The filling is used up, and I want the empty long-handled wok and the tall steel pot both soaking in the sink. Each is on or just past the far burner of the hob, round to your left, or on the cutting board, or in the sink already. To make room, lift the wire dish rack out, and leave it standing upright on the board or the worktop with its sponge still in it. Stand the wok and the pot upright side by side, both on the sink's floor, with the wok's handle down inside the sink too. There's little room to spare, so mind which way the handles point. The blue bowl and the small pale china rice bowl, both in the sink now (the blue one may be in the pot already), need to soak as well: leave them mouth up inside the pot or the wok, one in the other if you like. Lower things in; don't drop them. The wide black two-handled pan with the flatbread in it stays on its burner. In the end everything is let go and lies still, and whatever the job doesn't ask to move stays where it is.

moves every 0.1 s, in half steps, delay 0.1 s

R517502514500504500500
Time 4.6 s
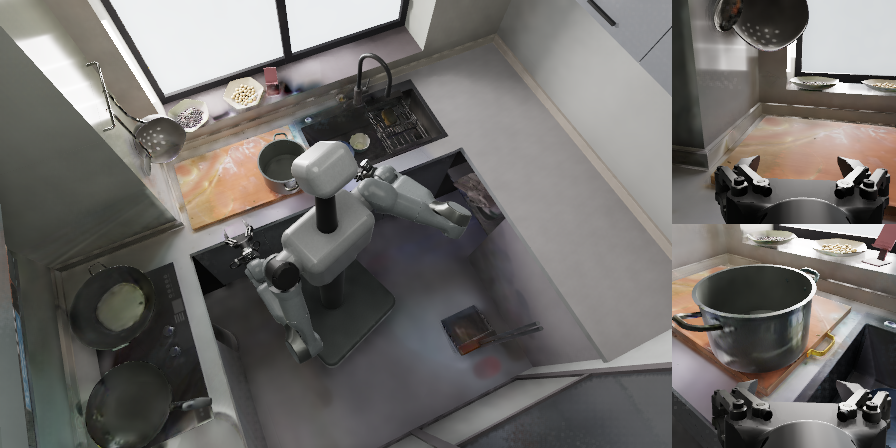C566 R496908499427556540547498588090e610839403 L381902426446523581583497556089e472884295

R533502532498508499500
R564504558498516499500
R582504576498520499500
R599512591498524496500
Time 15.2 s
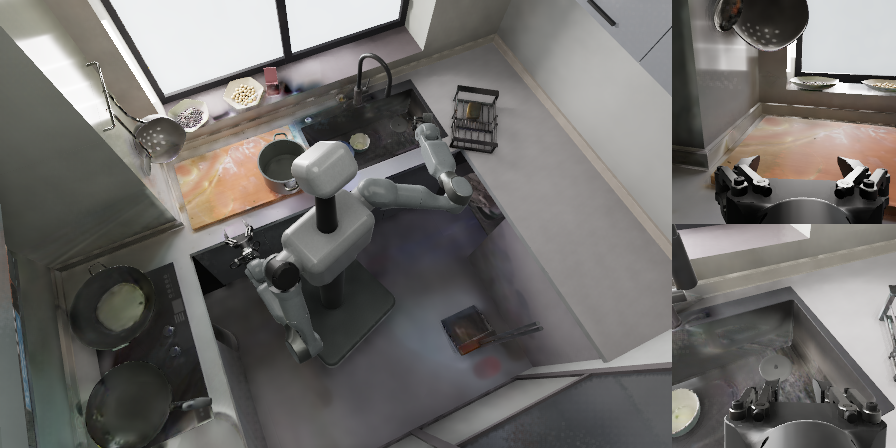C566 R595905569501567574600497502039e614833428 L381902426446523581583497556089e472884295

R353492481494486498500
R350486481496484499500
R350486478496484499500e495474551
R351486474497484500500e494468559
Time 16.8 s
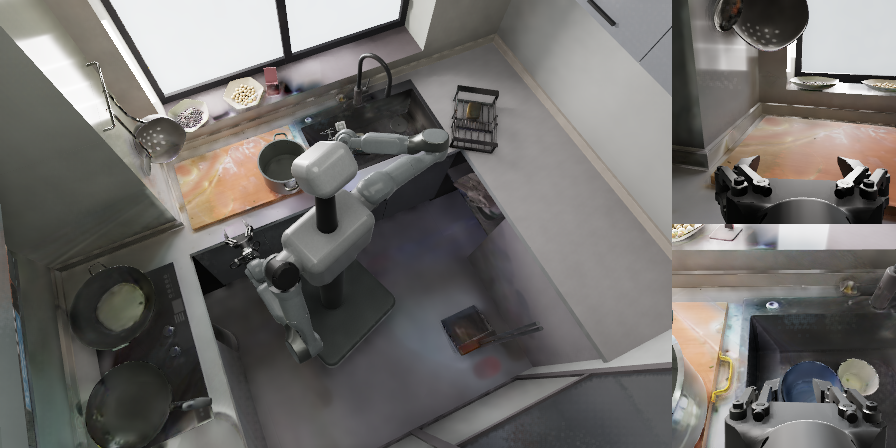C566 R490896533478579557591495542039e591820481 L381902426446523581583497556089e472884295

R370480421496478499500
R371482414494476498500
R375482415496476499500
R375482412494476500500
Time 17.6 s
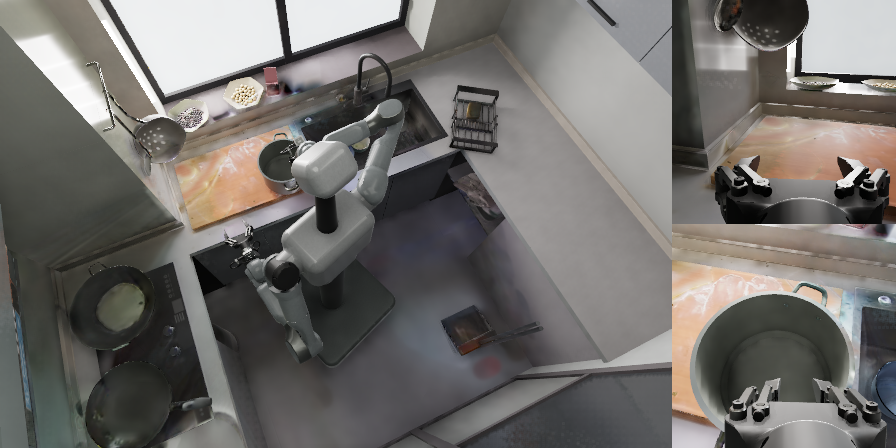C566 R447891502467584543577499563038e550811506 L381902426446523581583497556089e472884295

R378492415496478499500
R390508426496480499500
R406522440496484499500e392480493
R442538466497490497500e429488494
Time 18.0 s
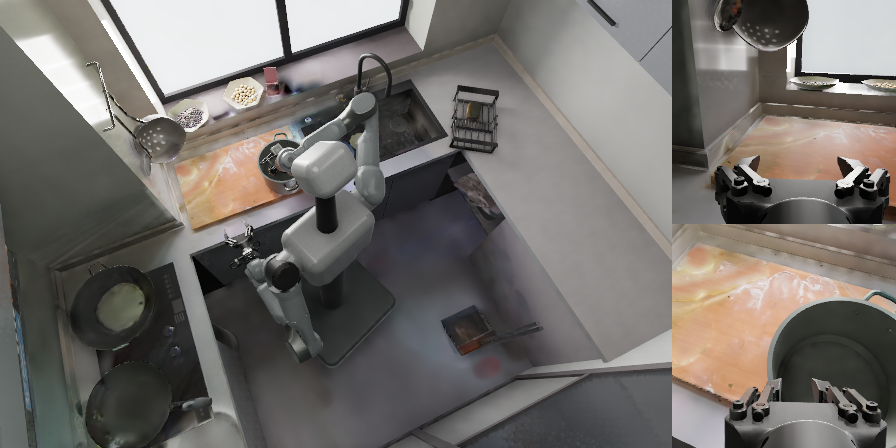C566 R423891486462586534567501574036e524805509 L381902426446523581583497556089e472884295

R471542491
R490528499
R498514496
R498502499
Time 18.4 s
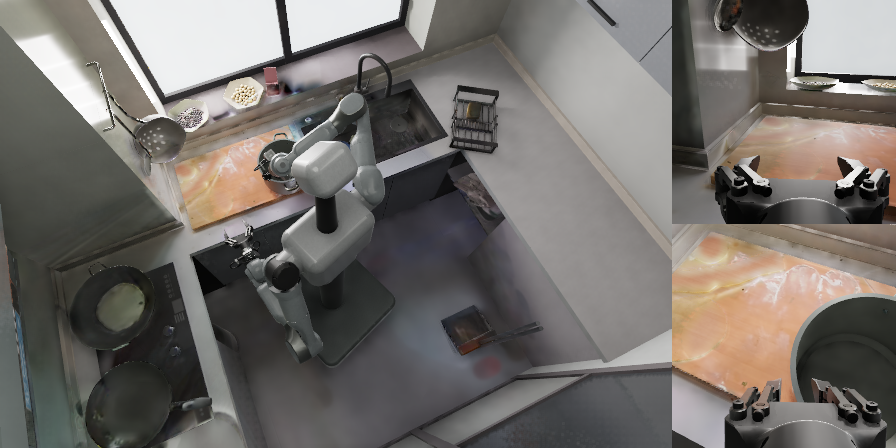C566 R420896485462586534566500575036e516805508 L381902426446523581583497556089e472884295

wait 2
R493516505
R488532508
R483554514
R476568519
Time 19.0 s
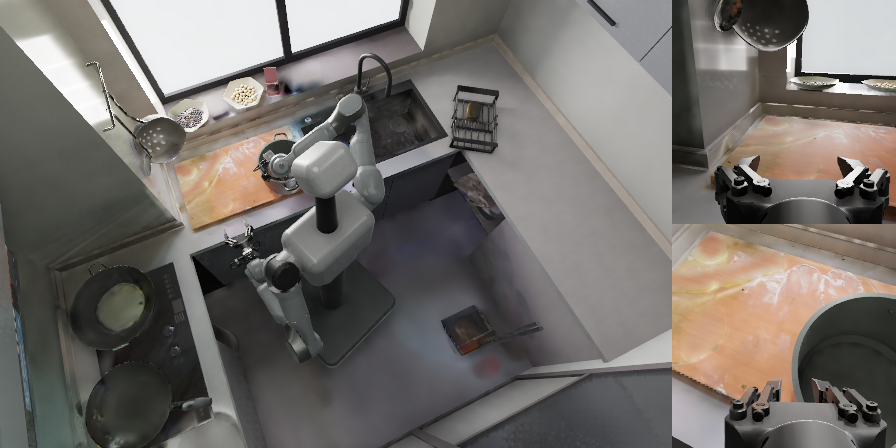C566 R417902487461586534566500575036e514807508 L381902426446523581583497556089e472884295

R476576524
R475576526
R482562521
R487548515
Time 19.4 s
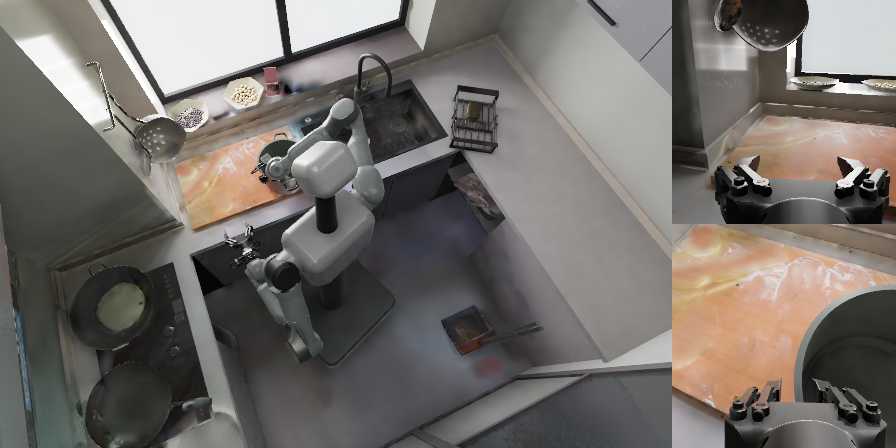C566 R412914492461586534566500575036e510812508 L381902426446523581583497556089e472884295

R492524506500500500464
R497510500500500500464
R500502497500500500476
R500500497500500500493
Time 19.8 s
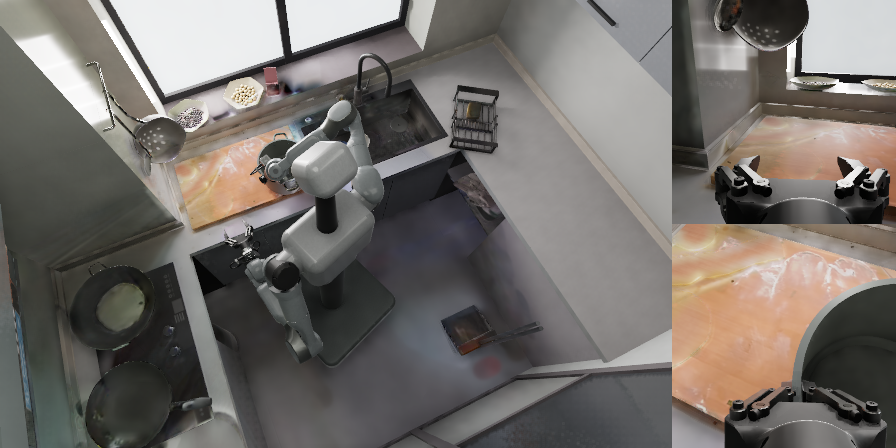C566 R411918493462586534566500575008e509815508 L381902426446523581583497556089e472884295

R500500497500500500493
R500500497499500502493
R500492497
R500484497
R500468500
R496454505
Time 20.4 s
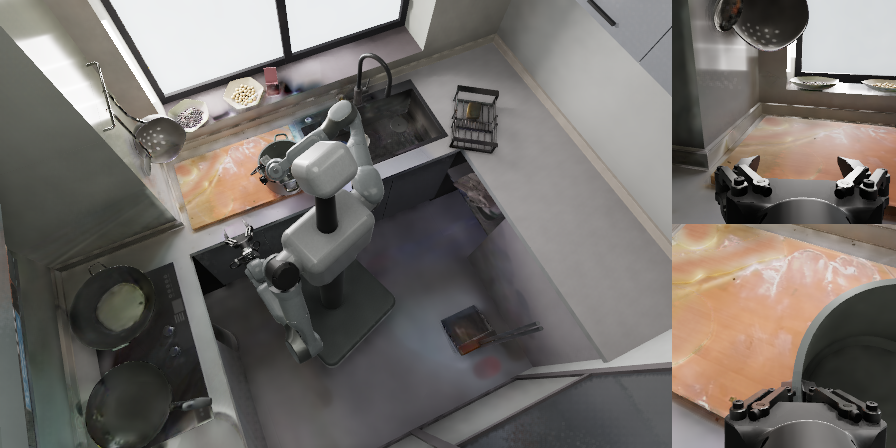C566 R412918492462587533566500575008e509814508 L381902426446523581583497556089e472884295

R492444506
R491442508
R488446514
R488454514503500503491
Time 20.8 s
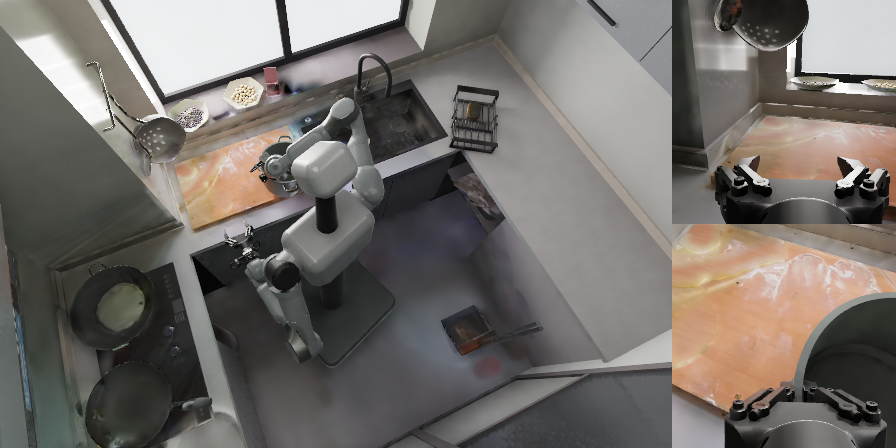C566 R412910491463587532566501575011e511811508 L381902426446523581583497556089e472884295

R491468511503500503489
R490476512505500504489
R491480513505500504489
R491480513
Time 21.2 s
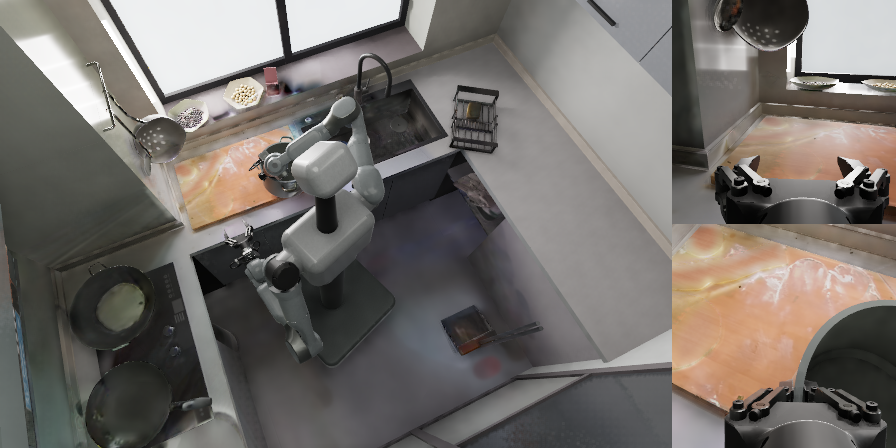C566 R412908491463587532565501576012e511810508 L381902426446523581583497556089e472884295

R492482512
R492482512
R494486510
R495492506
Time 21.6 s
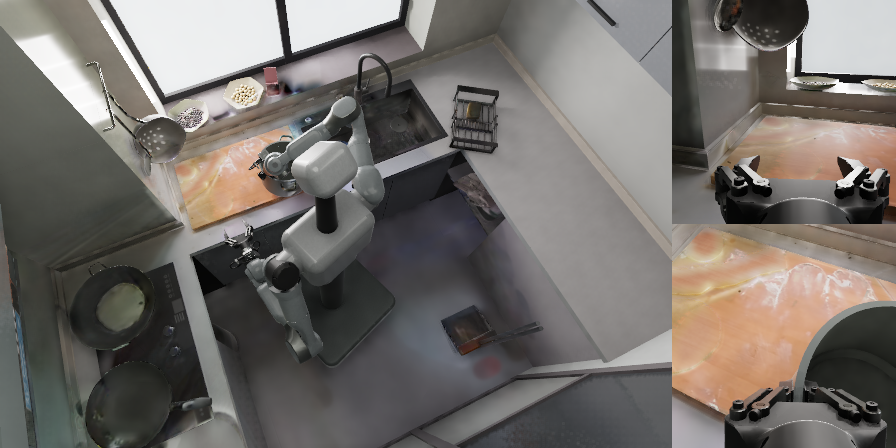C566 R411907492462586533566500575012e511809508 L381902426446523581583497556089e472884295

R497496503
hold
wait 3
R500488500
R500478500
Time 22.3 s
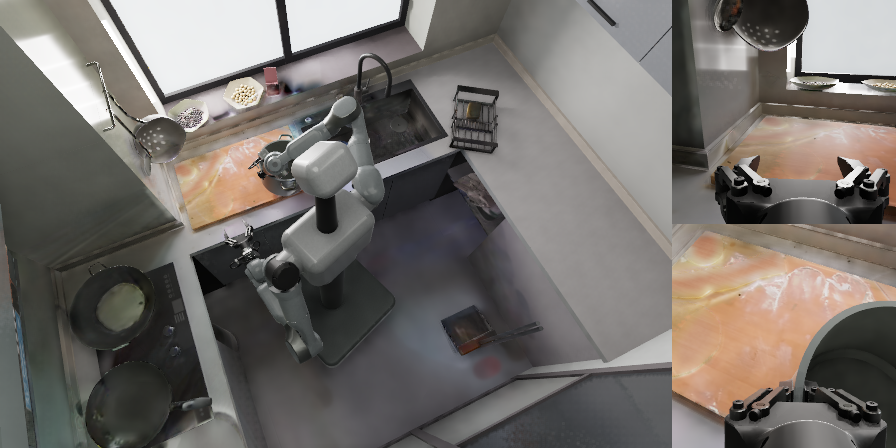C566 R411906493461586533566500575012e512808508 L381902426446523581583497556089e472884295

R506466505
R515462510498502499490
R532468530500506500490
R546474545
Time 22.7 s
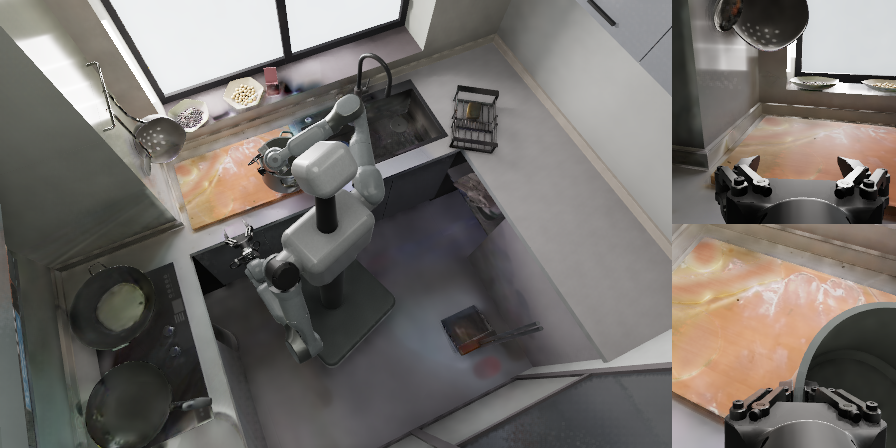C566 R413900495462586534566500575012e516806508 L381902426446523581583497556089e472884295

R567488561500506500490
R579498574498510499490
R594510584498512499490
R602514594500512500490
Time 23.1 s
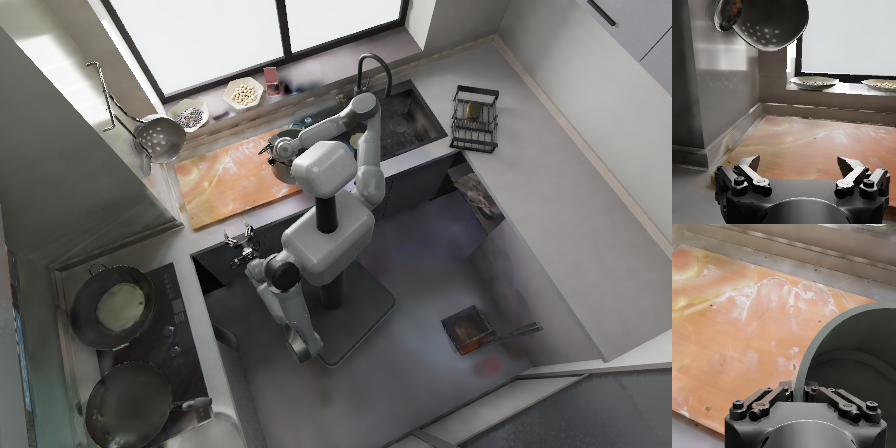C566 R425897507463586535569500572012e532806508 L381902426446523581583497556089e472884295

R609518597498512499490
R610518596497514500490
R610520596499514502490
R613524596500514500490
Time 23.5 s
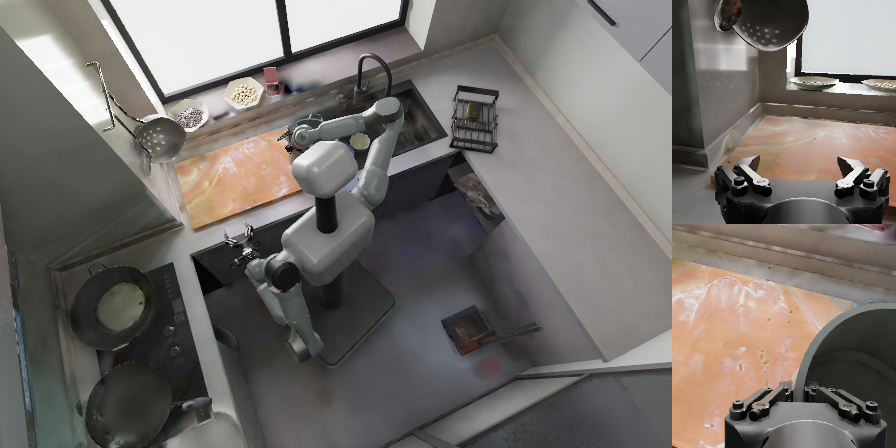C566 R447900528466586538574500567012e556810504 L381902426446523581583497556089e472884295

R614528591498516499490
R612532587497516500490
R612536584499516502490
R618538584500518500490
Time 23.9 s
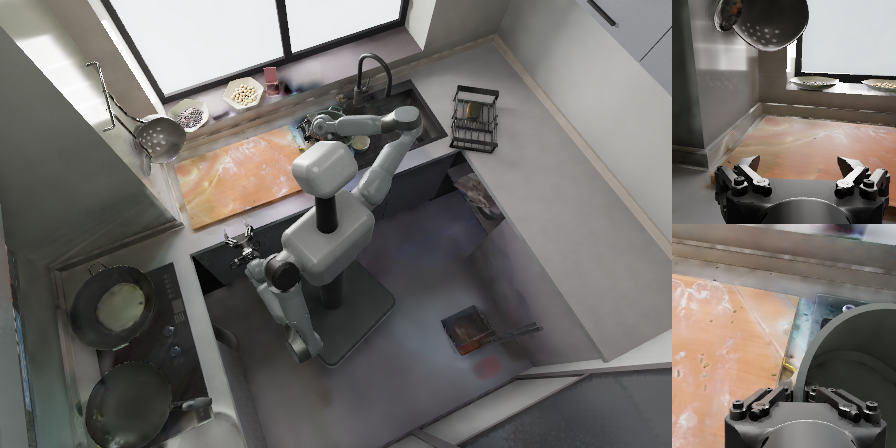C566 R466904543468586540579500561012e572814497 L381902426446523581583497556089e472884295

R619544577498516499490
R617548575497516500490
R616550574497518500490
R620552572498518499490
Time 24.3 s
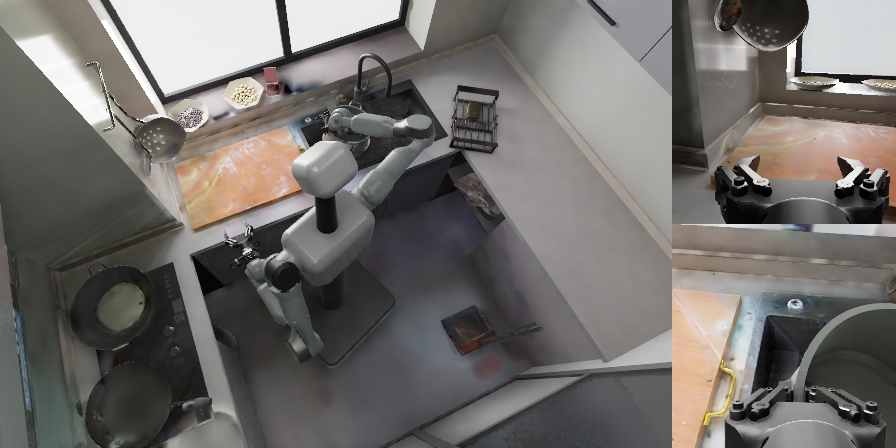C566 R488911560472586544585501553013e583818490 L381902426446523581583497556089e472884295

R617554570498518499490
R618556568498518499490
R617556567498518499490
R617556567498518499490
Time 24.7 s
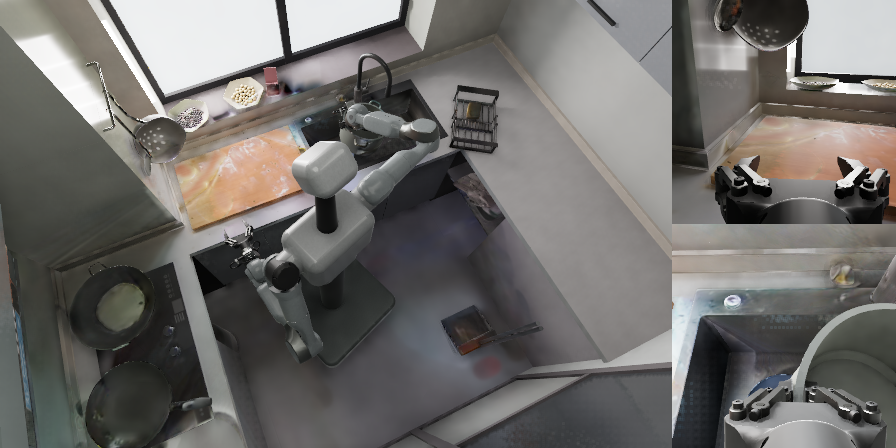C566 R510921574477586546590501543013e588819486 L381902426446523581583497556089e472884295

R618558565498518499490
R618560565500518497490
R612558560500516497490
R603556558500516497490
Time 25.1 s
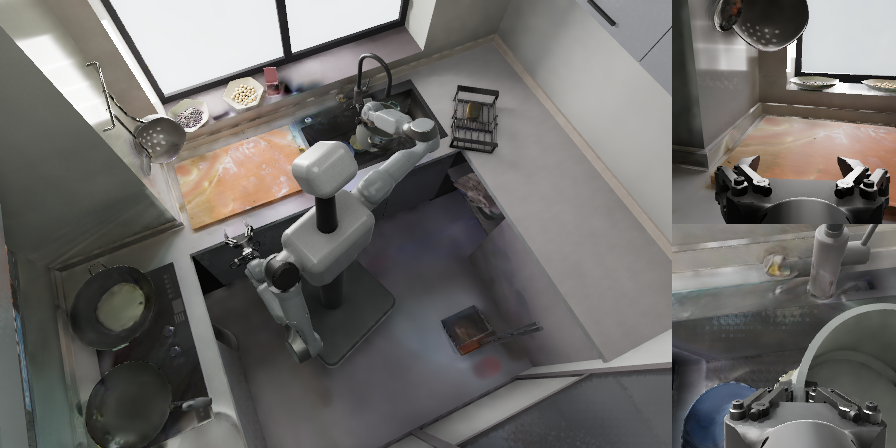C566 R535933589484586548595501530013e586819487 L381902426446523581583497556089e472884295

R591550550500514497490
R581546544500512497490
R565538535500510497490
R557532529500508497490
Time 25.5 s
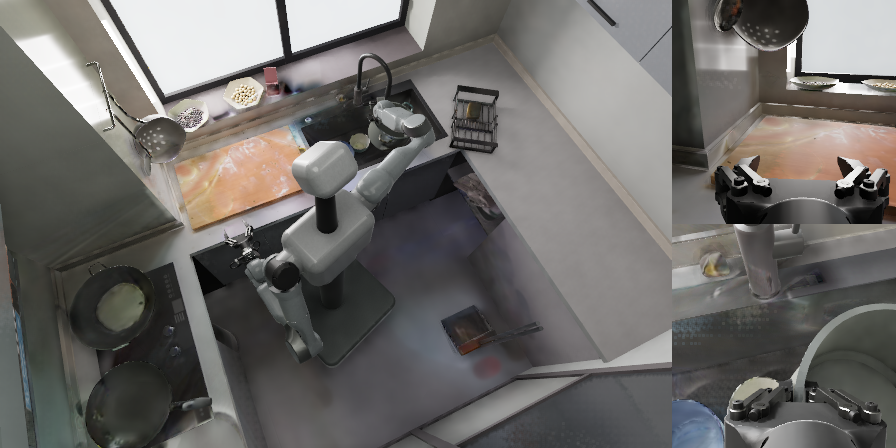C566 R549940598488586550598501522013e581819491 L381902426446523581583497556089e472884295

R541524523
R532520515
R519512509
R511508502
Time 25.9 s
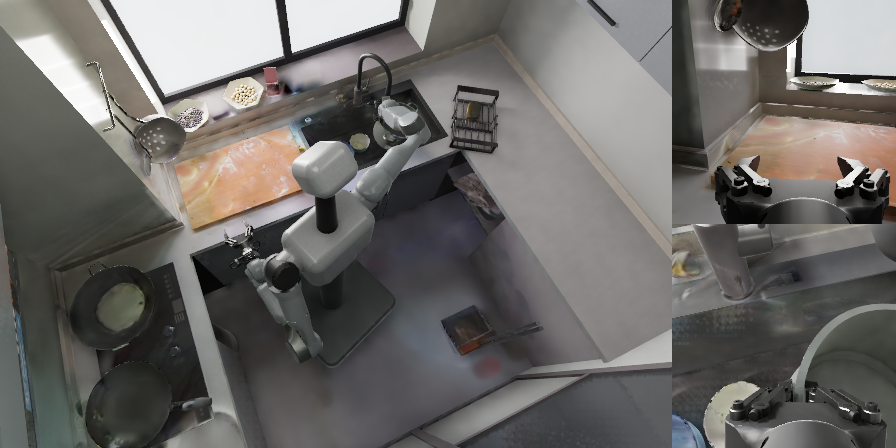C566 R556943602489586550598501520013e577820494 L381902426446523581583497556089e472884295

R506504500
R506504500
R506504500
R506504500
R504504501
hold
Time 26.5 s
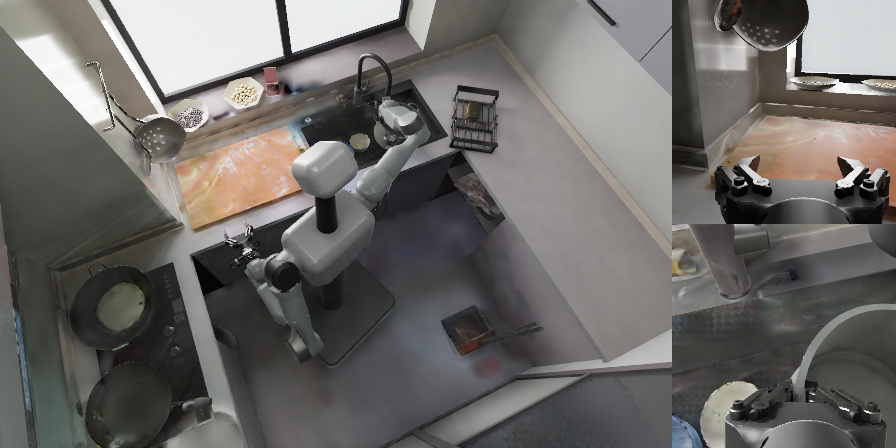C566 R556944602490586550598501520013e577820495 L381902426446523581583497556089e472884295

hold
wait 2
R502510501
R504522501
R507542501
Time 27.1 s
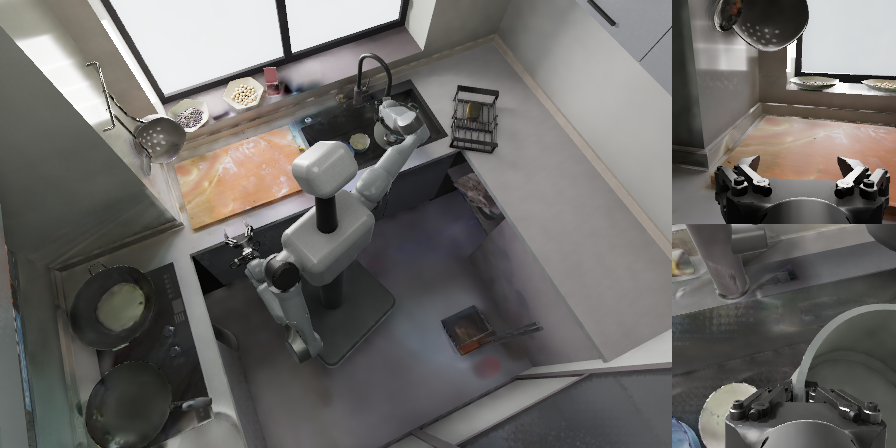C566 R557946603489586550598501519013e574821496 L381902426446523581583497556089e472884295

R510558504
R511564502
R513564501
R511554499
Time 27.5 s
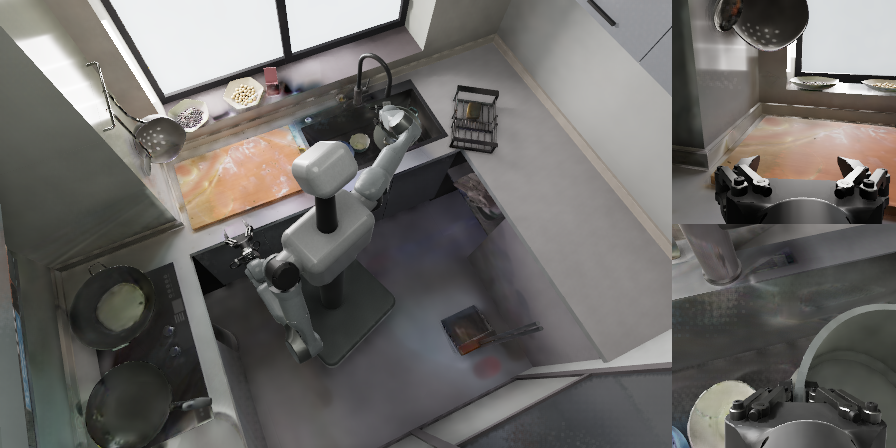C566 R557955604489586550598502519013e568825499 L381902426446523581583497556089e472884295

R508546499
R498538499
R489536498
R482540493
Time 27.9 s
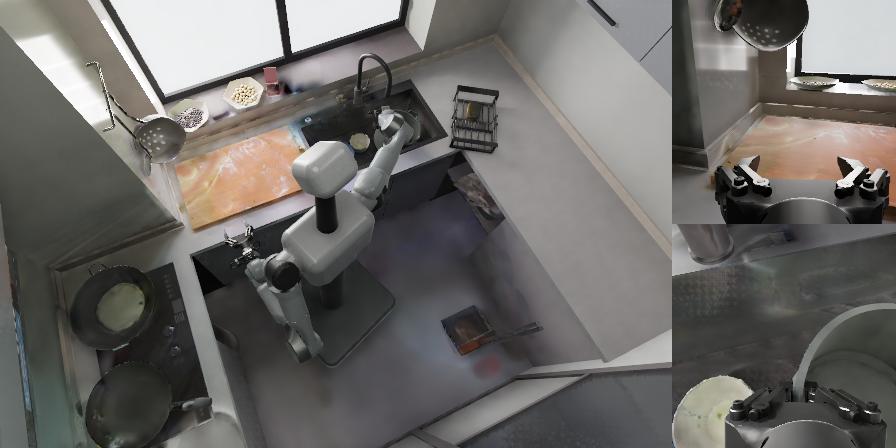C566 R557964604490586551598500519012e561832502 L381902426446523581583497556089e472884295

R481542491
R482536493
R481532491
R485522493499502502522
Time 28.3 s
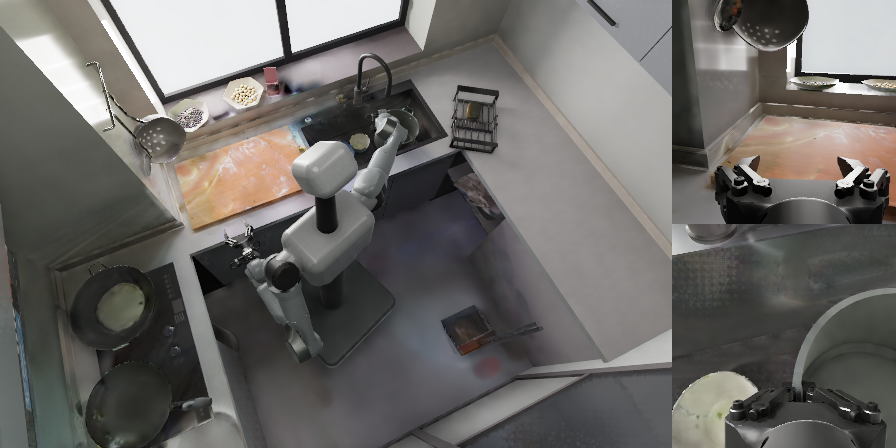C566 R555970604491586551598499519008e557837503 L381902426446523581583497556089e472884295

R491514489496502502523
R493510486496500502518
R496510486497500500505
R496510486
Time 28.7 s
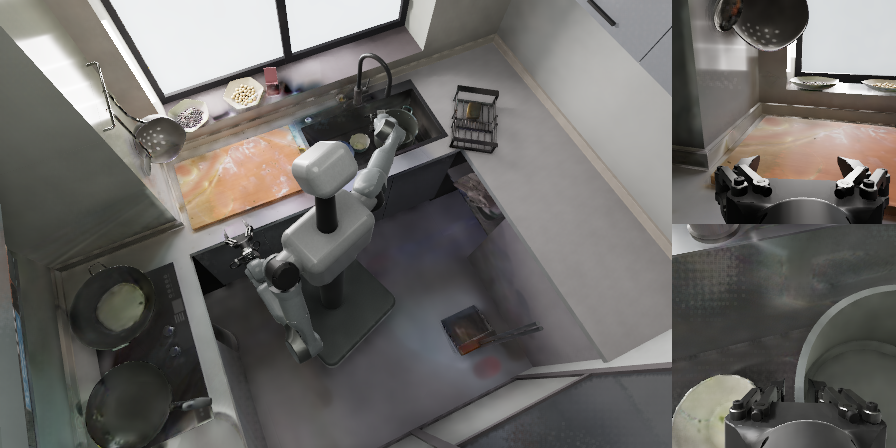C566 R553971605491585551598500518029e555838503 L381902426446523581583497556089e472884295

R498508487
R499506492
R500504494
R501502496
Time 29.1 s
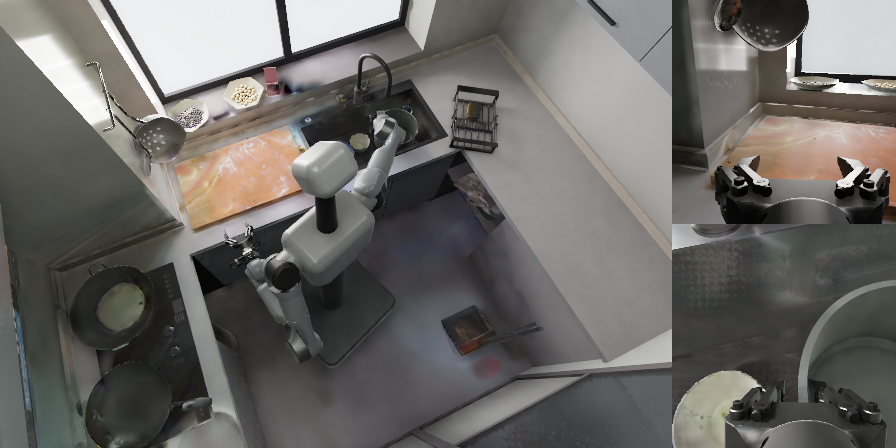C566 R553972604491586551598500518029e555838503 L381902426446523581583497556089e472884295

hold
hold
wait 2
R502482491
R504464480
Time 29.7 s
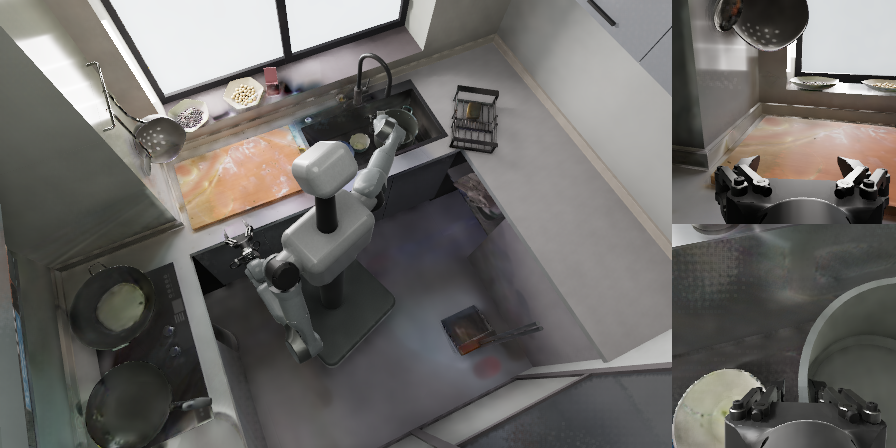C566 R553972603491586550598500518029e557836502 L381902426446523581583497556089e472884295

R508432467
R508410457
R503406469
R500412482500502506500
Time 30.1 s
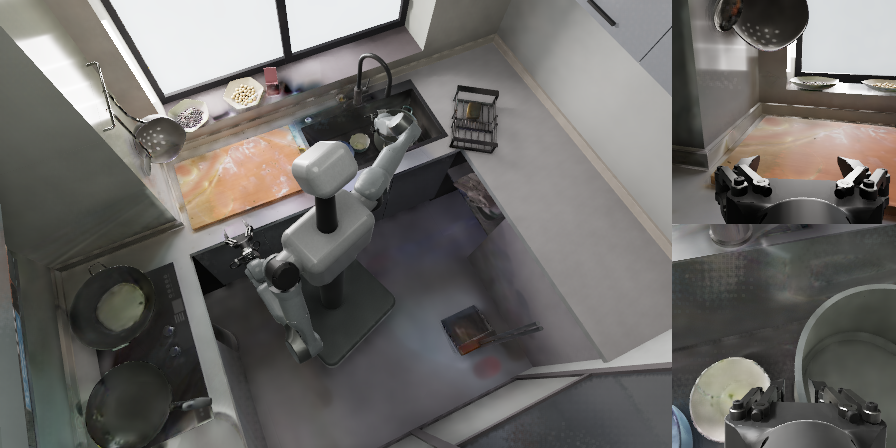C566 R555957594492587549598498519029e572824497 L381902426446523581583497556089e472884295

R479434484502498504500
R462454483505494504500
R429480460503488500500
R409494443504484495500
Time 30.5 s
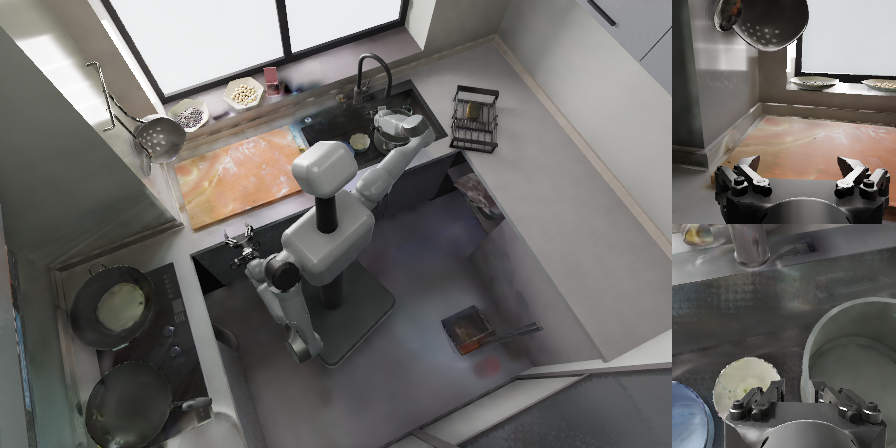C566 R551948590491586550598498522029e582820491 L381902426446523581583497556089e472884295

R386506427503478497500
R384512423501478496500
R385516422502478494500
R379520419502476494500
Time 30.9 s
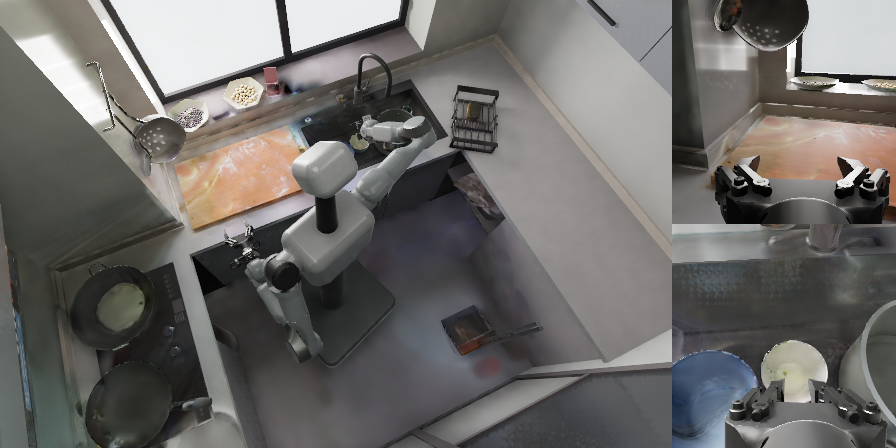C566 R528950575488585551593492536029e581820492 L381902426446523581583497556089e472884295

R382524416501476493500
R381524418502476491500
R379530419502476491500
R381534418501476493500
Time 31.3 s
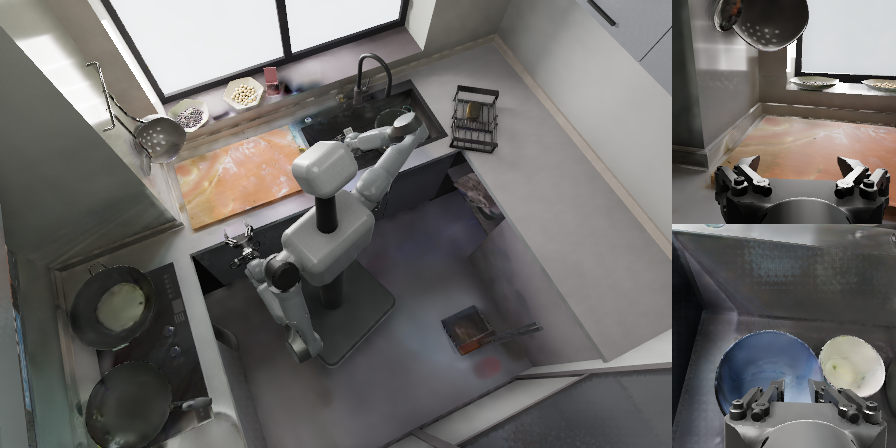C566 R507954561485585551586486549029e571821498 L381902426446523581583497556089e472884295

R397544432501478493500
R410552445500480494500
R446554471500488497500
R474550493
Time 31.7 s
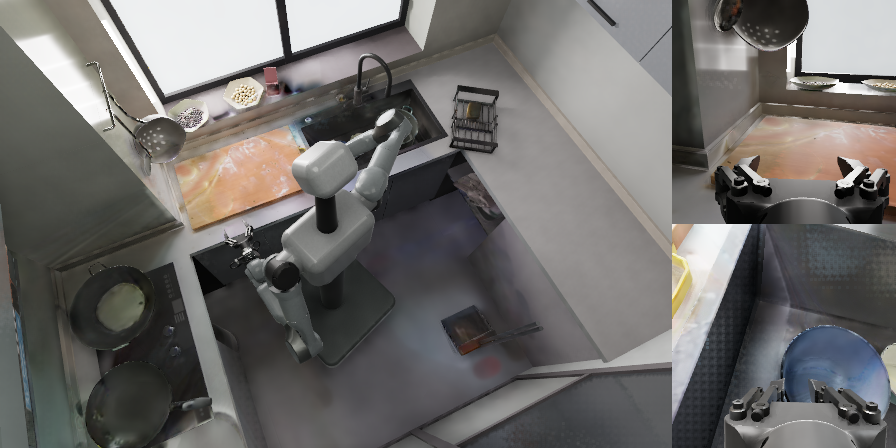C566 R491961551482585550580483558029e559824504 L381902426446523581583497556089e472884295

R494532500
R496512499
R496502499
hold
